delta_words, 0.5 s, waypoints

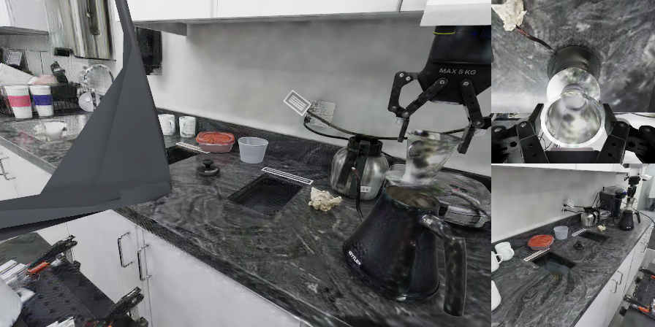R 289 87 357, 0 100 0, 85 1 -53, 73. Camera 335, 3 36 93, 100 -7 0

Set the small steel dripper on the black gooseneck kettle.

R down 20 close 40
